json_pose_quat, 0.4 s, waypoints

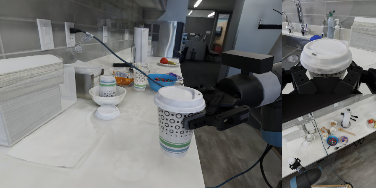R 375 461 160, 59 77 -26, 79 -61 -1, 76. Camera 266 728 296, 56 -75 -36, -78 -62 7
{"arm": {"position": [0.375, 0.461, 0.160], "rotation": [0.272, -0.714, -0.349, -0.543], "gripper": 0.076}}

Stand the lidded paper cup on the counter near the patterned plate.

{"arm": {"position": [0.436, 0.337, 0.216], "rotation": [0.227, -0.737, -0.294, -0.565], "gripper": 0.077}}
